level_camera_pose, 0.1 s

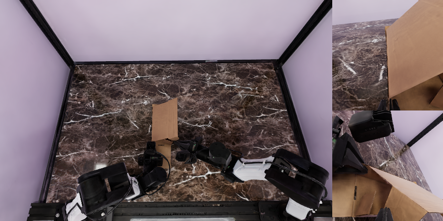R 42 809 226, -87 22 44, 21 -65 73, 2. L -72 875 237, 0 23 97, 100 8 -1, 3. Camera 908, -1 91 42, 100 1 0
R510702306413522544521435573002 L482719309500523597600508499003

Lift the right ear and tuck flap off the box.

R510703307412523541518435574003 L482719309500523597600507499003
